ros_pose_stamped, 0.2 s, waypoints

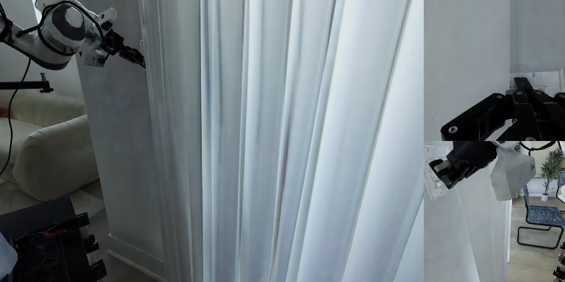R 534 347 392, 80 4 -60, -8 100 -3, 0. Camera 188 -580 501, 52 76 -40, 82 -57 -2
pose: {position: {x: 0.5343, y: 0.3474, z: 0.3923}, orientation: {x: -0.042, y: 0.894, z: 0.004, w: 0.446}}
gripper: {position: 0.0000}

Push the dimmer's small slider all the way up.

pose: {position: {x: 0.5375, y: 0.3566, z: 0.3942}, orientation: {x: -0.049, y: 0.893, z: 0.025, w: 0.446}}
